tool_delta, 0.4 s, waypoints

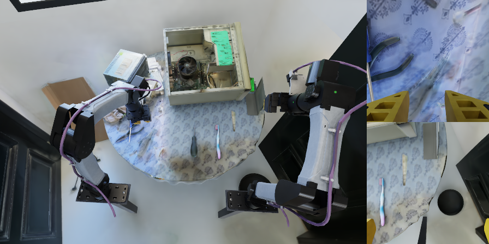R 366 565 392, 4 87 49, 100 -1 -7, 93. L -166 796 459, 14 99 6, 98 -14 12, 29. Camera 886, 2 87 50, 100 -3 0

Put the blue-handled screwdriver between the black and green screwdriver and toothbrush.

R500500500 L542417493496495504501
